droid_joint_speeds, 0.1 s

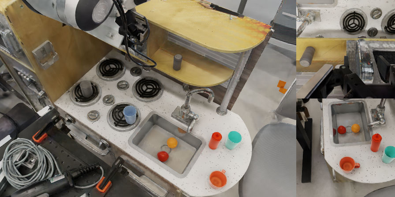R joints 8 15 -4 -125 -3 160 4, 641 46 354, 32 1 -95, -6 100 -1, 52. Camera 189 -356 896, 46 35 -82, 61 -79 0

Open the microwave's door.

[0.00, 0.01, 0.00, 0.02, 0.00, -0.01, 0.00, 0.42]
